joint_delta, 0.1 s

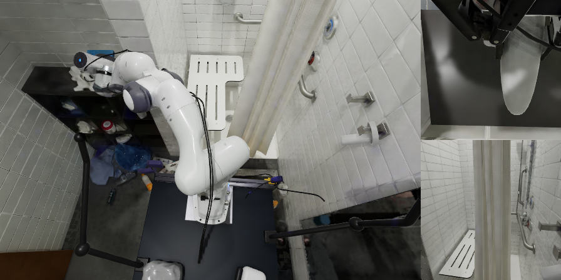R joints 37 68 21 -56 -60 134 -102, 626 603 511, 55 2 -83, -3 100 0, 42. Camera -223 -5 1390, 46 3 -89, 6 -100 0

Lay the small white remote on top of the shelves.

R526561492592491496482460
